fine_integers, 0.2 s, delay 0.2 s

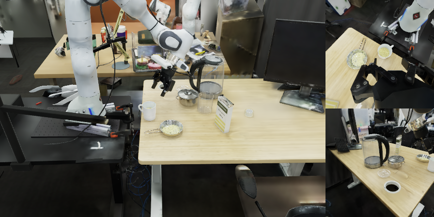R 363 -13 140, -47 -27 -84, -53 85 3, 88. Camera 371 -1252 899, 1 82 -57, 100 -2 0
36255,-1287,13951,7237,-24797,1745,8819

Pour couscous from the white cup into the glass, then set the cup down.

35904,-2215,13125,6670,-24523,2073,8860
